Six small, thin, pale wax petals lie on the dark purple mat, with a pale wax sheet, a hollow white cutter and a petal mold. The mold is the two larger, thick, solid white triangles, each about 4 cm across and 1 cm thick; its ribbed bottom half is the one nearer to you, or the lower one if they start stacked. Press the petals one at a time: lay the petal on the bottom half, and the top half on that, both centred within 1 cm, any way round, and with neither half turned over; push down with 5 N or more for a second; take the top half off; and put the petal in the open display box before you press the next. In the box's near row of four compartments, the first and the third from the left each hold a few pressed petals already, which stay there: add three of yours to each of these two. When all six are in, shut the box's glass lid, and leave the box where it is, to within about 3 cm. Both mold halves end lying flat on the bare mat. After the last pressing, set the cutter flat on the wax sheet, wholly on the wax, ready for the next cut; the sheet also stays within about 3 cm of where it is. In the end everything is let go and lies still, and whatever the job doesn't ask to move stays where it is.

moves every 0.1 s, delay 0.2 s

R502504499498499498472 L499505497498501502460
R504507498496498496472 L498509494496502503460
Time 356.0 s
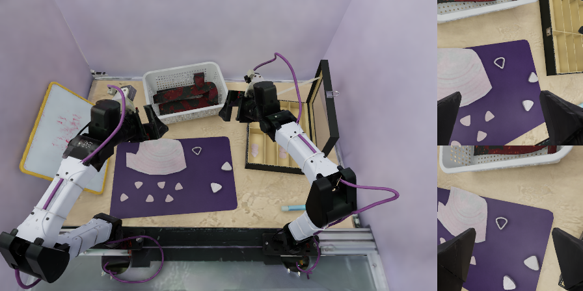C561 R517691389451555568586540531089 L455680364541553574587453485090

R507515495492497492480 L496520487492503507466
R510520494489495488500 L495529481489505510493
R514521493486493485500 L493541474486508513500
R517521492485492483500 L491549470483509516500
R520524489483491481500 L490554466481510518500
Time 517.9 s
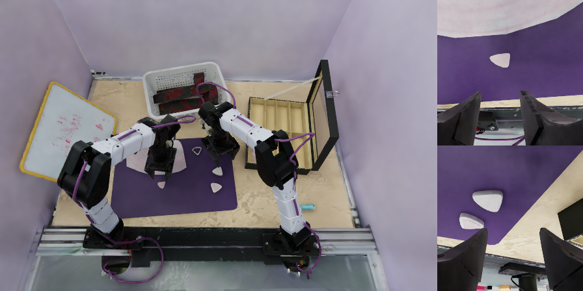C561 R513734360503600496588499548061 L454733343498600496600502492044

R491513501501516501500 L498495502502505498500
R494508502501510501500 L499494502502503498500
R497505503501506501500 L499494502502502498500
R498503503501504501500 L499494502502501498500
R499503502500503500500 L500495501
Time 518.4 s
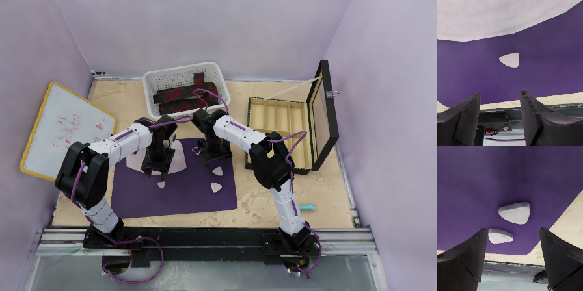C561 R507739357502600498596499530061 L452733343498600496598501483044

R500502502 L500496501
R500502501 L500498500
R500502501
R499501501
hold
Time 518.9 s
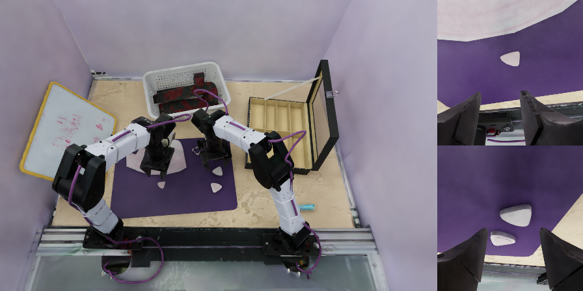C561 R506740357501600498596499527061 L452731344499600499598500482044

hold
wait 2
R500501503
R500503504501501501500
R500506504
R500508503
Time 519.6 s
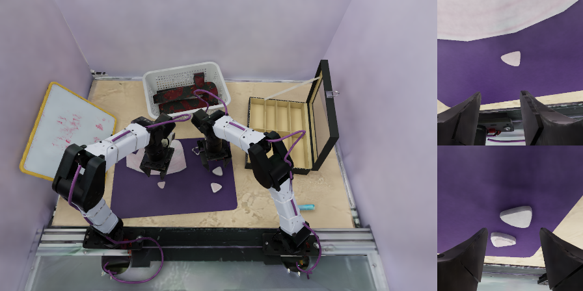C561 R506740357502600498596499527061 L452731343499600499598501482044

R501511501
R503513499
R503513499
R502512499
R502508500
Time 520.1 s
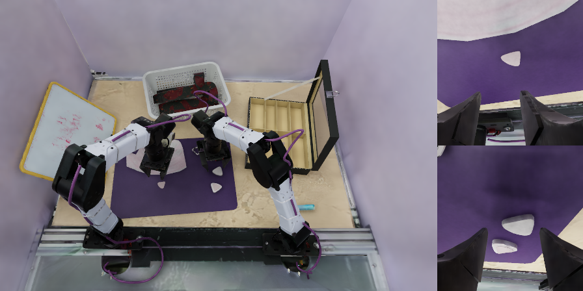C561 R506743358501600499596500527061 L452731343499600498598501482044

R502505500
R503503499
R503503499
R503503499
R503503499
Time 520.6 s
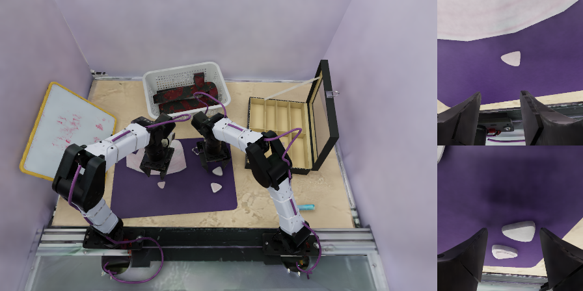C561 R505745358500600499596500527061 L452731343499600498598501482044

R503502499
R503502499
hold
hold
hold
hold
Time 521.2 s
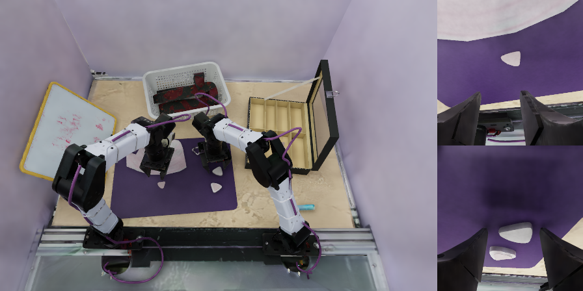C561 R506746358501600498597499526061 L452731343499600499598501482044

hold
R499499500500500500464
R499499500500500500464
R499499500500500500474
R499499500500500500488
R499499500500500500488
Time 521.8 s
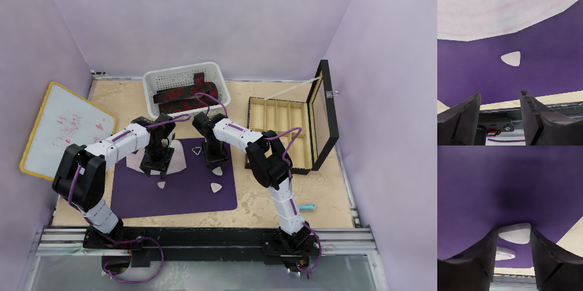C561 R507746358501600499597499526038 L452731343499600499598501482044

R499499500500500500488
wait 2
R499493501
R499487501
R499481502
R498476502
R497473491
R497472480
R497476462
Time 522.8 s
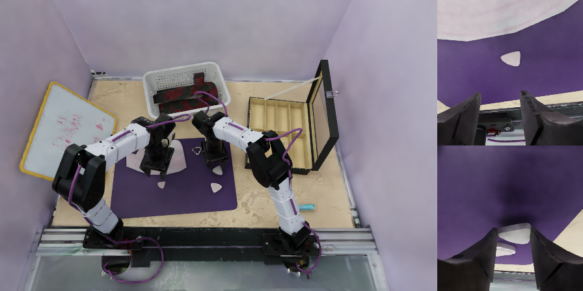C561 R506743358502600498597499526038 L452731343499600499598500482044

R495478447
R494485449
R492492463503501503490
R493496484504503504490
R495496496503503503490
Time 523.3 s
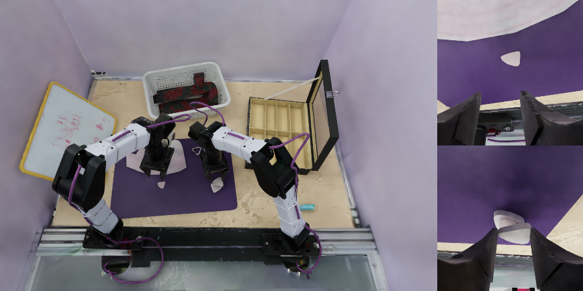C561 R507740342505600495596497527038 L452731343499600499598500482044

R496492501503502503490
R497490502503501504490
R497490502503501503490
R497490502503500503490
R499491501503500503490
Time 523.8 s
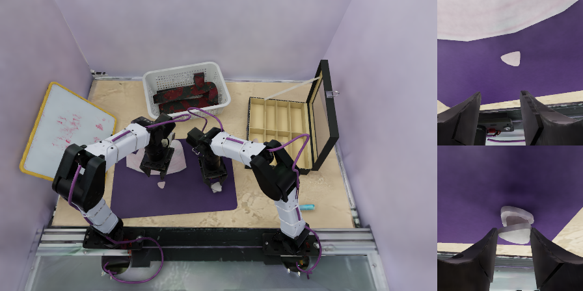C561 R506741340504600496597497525038 L452731343499600498598500482044

R500493501
R500496500
hold
R501503499
R501503499
